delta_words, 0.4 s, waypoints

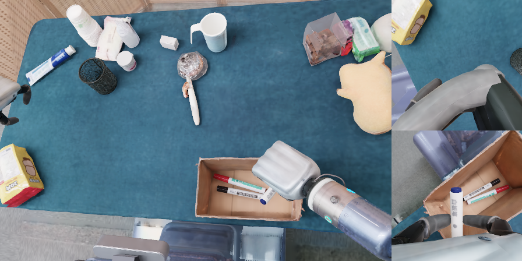R 48 649 66, -13 94 -31, -75 11 65, 15, tips -10 101 110, -31 117 141, -34 76 91, -46 75 79, -60 76 58. L -570 619 267, -4 100 -9, 35 10 93, 39, tips 3 93 118, 20 133 140, 25 79 87, 42 76 78, 55 79 64. Camera 859, -18 94 29, 98 18 0

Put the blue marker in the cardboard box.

R left 33 down 97 near 16 tipaway 0 close 15t500500501i500500500l500500500 L right 0 open 5t500500500i500500500
